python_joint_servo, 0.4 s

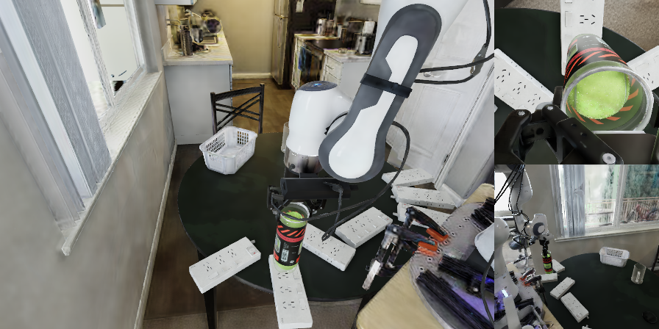R joints 34 24 0 -145 6 171 63, 375 250 245, 1 3 -100, 55 83 3, 75. Camera 56 644 738, 66 -51 -55, -60 -80 1
arm.servo_j([0.602, 0.424, -0.001, -2.534, 0.102, 2.983, 1.103])
arm.gripper.move(0.075)

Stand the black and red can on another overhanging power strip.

arm.servo_j([0.638, 0.449, -0.020, -2.503, 0.132, 2.982, 1.104])
arm.gripper.move(0.036)
